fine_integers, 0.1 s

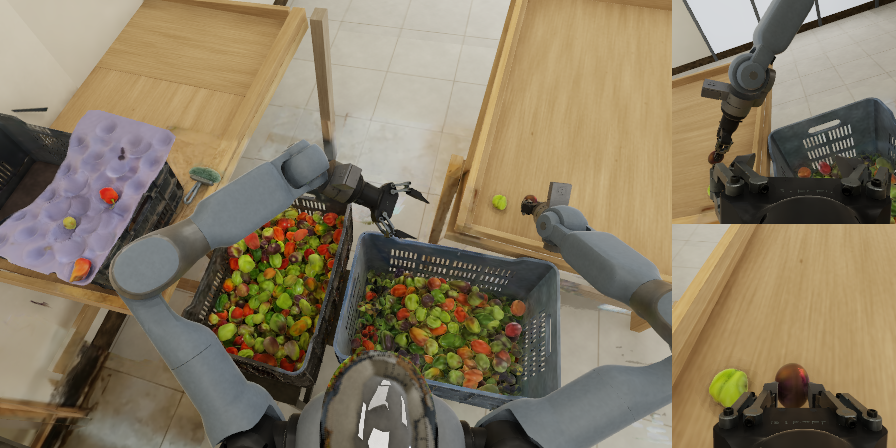R 656 -450 55, 66 -10 -75, -16 -99 0, 29. L 460 -101 311, -13 -82 -55, -89 34 -30, 85. Camera -5 1 1161, 47 9 -88, 4 -100 -8
65552,-44963,5532,28767,-2256,10926,2894,45975,-10107,31118,11746,-20226,9784,8529

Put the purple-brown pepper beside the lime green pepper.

65557,-45038,5569,28767,-2257,10935,2352,46583,-9475,31136,11992,-20258,9832,8519
